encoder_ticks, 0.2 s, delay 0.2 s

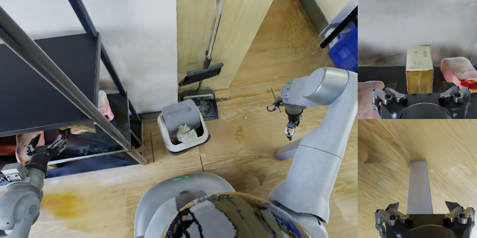R joints -128 -58 16 76 80 -30 -41, 304 -616 283, -41 -33 -85, 69 -72 -5, 97. L joints 150 -34 -114 -132 -91 24 -11, 420 451 564, 87 2 -50, 1 -100 -1, 95. Camera 122 32 1252, 36 -7 -93, -19 -98 0
594,1394,2228,2909,2962,1701,1585,97,3759,1660,749,543,1018,2324,1927,95

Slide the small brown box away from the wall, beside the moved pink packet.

591,1393,2228,2907,2964,1702,1586,97,3760,1716,773,577,1018,2300,1912,96
